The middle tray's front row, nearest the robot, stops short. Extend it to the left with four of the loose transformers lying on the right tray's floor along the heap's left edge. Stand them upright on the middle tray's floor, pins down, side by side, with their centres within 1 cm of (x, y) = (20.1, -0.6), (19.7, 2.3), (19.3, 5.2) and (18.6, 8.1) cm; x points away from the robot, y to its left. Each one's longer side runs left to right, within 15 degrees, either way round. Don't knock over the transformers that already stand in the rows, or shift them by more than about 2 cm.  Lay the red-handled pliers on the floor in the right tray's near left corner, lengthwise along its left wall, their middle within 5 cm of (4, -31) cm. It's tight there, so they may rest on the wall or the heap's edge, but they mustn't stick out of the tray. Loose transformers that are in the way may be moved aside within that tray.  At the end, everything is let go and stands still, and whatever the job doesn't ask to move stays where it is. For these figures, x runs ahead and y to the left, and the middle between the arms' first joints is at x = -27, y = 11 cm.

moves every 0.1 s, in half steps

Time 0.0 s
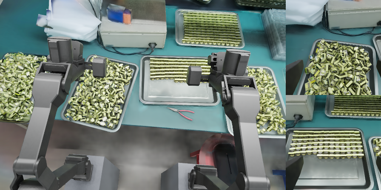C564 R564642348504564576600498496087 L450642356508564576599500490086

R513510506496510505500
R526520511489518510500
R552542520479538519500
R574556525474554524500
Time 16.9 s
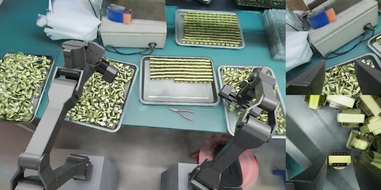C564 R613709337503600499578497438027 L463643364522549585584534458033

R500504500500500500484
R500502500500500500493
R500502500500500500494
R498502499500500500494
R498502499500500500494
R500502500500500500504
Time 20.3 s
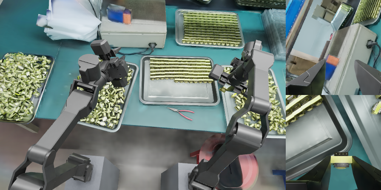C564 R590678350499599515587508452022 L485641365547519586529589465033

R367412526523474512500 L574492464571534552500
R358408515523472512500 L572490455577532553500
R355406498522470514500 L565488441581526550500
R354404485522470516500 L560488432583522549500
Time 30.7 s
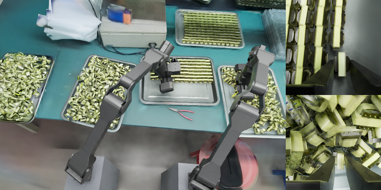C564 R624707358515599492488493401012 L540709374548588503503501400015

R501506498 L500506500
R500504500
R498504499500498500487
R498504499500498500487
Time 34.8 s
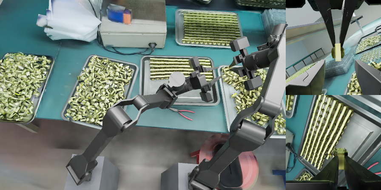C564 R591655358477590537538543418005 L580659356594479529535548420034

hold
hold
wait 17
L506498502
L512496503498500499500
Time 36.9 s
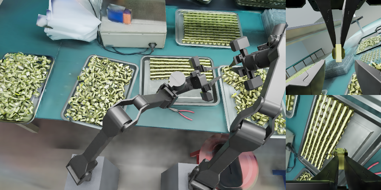C564 R591655358477590538538544419005 L581658356593479529535548420034

L523494508496500498500
L530492511494500498500
L528494510
L525496508
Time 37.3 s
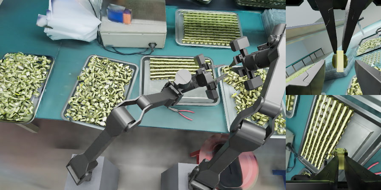C564 R591655358477590538538544419005 L586657358593479529536545418034

L518500508
L512500507
L506500502500500500475
L503500499500500500475
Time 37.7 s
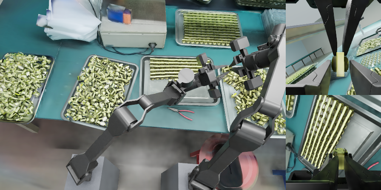C564 R591655358477590537538544419005 L589657359593479529536545418018

L502502501500500500487
L502502501500500500495
L501500498500500500495
L500502500500500500495
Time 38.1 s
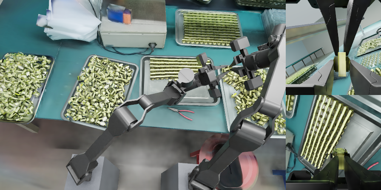C564 R591655358478590537538544418005 L589657359593478529536545419015

L500502500500500500504
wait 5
R502500501500500500514
R499500502500498500510 L501502498
R502492496500500500509 L494504498
R506484492500500500495 L486504498
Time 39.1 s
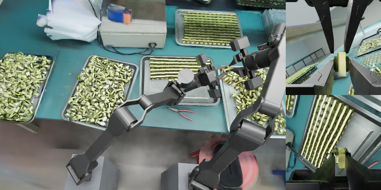C564 R591654358477590537538544419013 L588658359593478530536545419015

R514488493500500496500 L483516510498498510500
R518498493499500491500 L480522526496494515500
R523524501497500486500 L479534548491490527500
R528544510496498483500 L483548560489490536500
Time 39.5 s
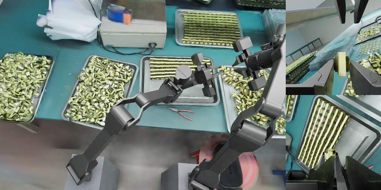C564 R594654357481591538541542419013 L585663363594489533534546418015

R536564513494498478500 L471556572485490546500
R536572511493496475500 L460560577483490549500
R536580507492496473500 L441566566477490553500
R538582503490498472500 L427570558474492556500
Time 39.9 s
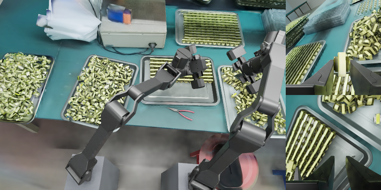C564 R602670359498594533550529418013 L574678378587531538522544413015

R538588497490498472500 L406578540468494558500
R535586493491498470500 L395574527467498556500
R532584487491496470500 L387576504462500553500
R531578483491498470500 L385566490459502550500
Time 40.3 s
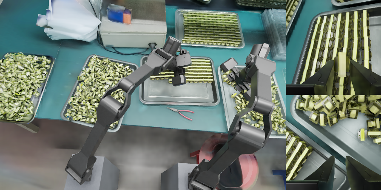C564 R608687357516595527557514419013 L553692382567569526509527404015

R523570477490498474500 L388556476459502544500
R521564476491498476500 L397544466463504536500
R517552477491498481500 L417532466468504528500
R514542478495498482500 L433524469473504523500
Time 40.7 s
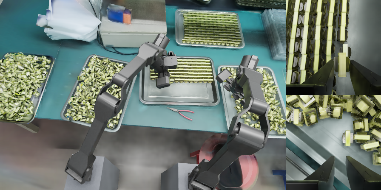C564 R612698352530593523559501420013 L534700375549587504503503400015

R507528483495500487500 L460514481484502513500
R505518489497500492500 L479508489491500507500
R502508494 L493504497
R502504496
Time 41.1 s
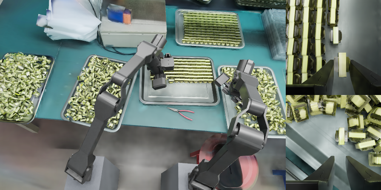C564 R612701350534592521560497420013 L530701373544590498502497400015

hold
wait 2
R506508501 L501506503
R510516502 L505512504
R514528504 L509526504
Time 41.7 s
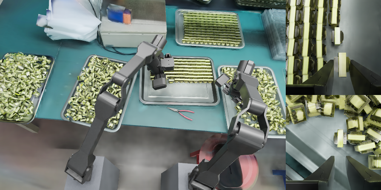C564 R614703351534591521560496420013 L531703374545589499502497400015

R517534507 L511536505
R512528507 L509536504
R508520506 L505528504
R503512503 L504518502
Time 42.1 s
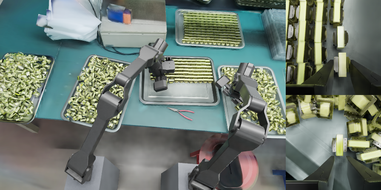C564 R616708352534591521560496420013 L532709374545589498502497400015

R504510502 L503510499
R504504502 L500506500
hold
hold
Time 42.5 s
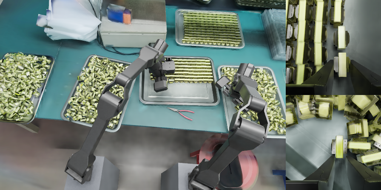C564 R616709352534592521560496420013 L532710374545589499502497400015

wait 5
R498502499
R499500497
hold
hold
R498500499500500500486
